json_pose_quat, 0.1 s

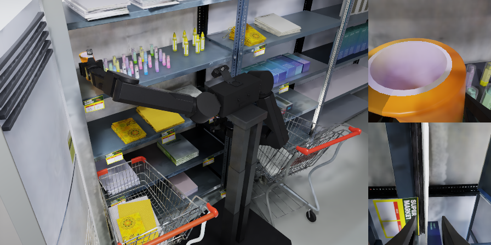R 340 -238 20, 99 -11 7, -7 1 100, 29. L 618 444 510, 96 -28 -8, -28 -96 -1, 71. Camera -904 1084 1214, 63 -53 -56, -65 -76 0
{"right": {"position": [0.340, -0.238, 0.020], "rotation": [0.544, 0.510, 0.454, 0.486], "gripper": 0.029}, "left": {"position": [0.618, 0.444, 0.510], "rotation": [0.094, 0.726, -0.106, 0.673], "gripper": 0.071}}

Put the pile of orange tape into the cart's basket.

{"right": {"position": [0.339, -0.239, 0.024], "rotation": [0.544, 0.507, 0.452, 0.492], "gripper": 0.032}, "left": {"position": [0.614, 0.445, 0.511], "rotation": [0.094, 0.725, -0.105, 0.675], "gripper": 0.032}}
